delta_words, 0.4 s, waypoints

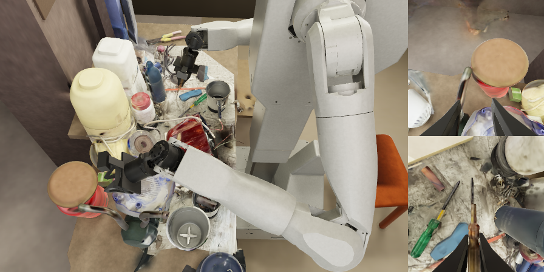R -99 1014 923, -30 91 -28, -94 -24 24, 13. L -262 797 360, -82 57 -9, -11 0 99, 36. Camera 1152, 0 84 54, 100 0 0

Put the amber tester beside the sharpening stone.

R right 101 up 8 away 119 ccw 24 tipleft 1 close 13 L right 0 open 1
